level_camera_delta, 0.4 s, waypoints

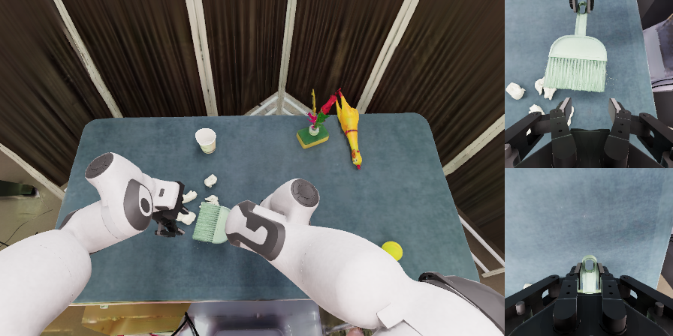R 3 945 303, -34 94 6, -18 0 -98, 20. L -202 894 308, 34 94 -5, -11 -1 -99, 51. Camera 1074, 0 88 47, 100 0 0

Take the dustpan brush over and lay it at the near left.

R489500505500500500480 L561507507499504489500
